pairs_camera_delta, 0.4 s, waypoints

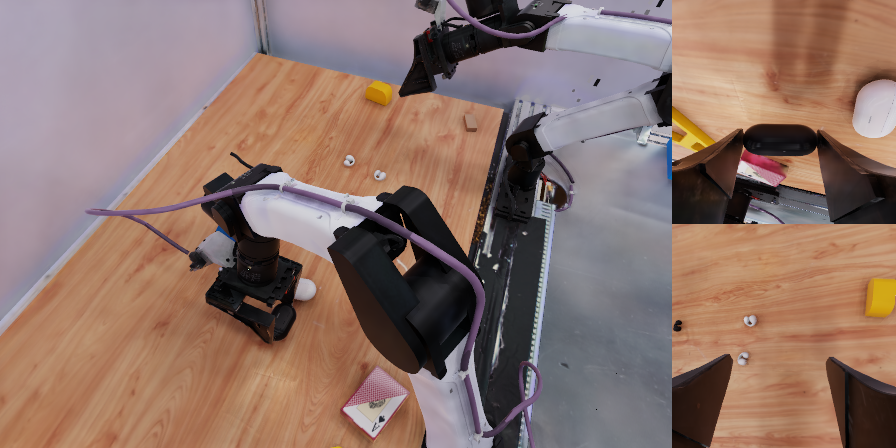R 153 -292 887, -82 10 57, 42 -58 70, 92. L -98 147 690, -17 72 67, 34 -60 73, 68. Camera 700, 0 -61 -79

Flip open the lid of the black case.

R: position x=-42 y=+0 z=-60 rotation rx=-3.0 ry=+2.7 rz=-4.1 grip=-28 | L: position x=-14 y=-37 z=-6 rotation rx=-20.2 ry=+20.2 rz=+40.6 grip=-15
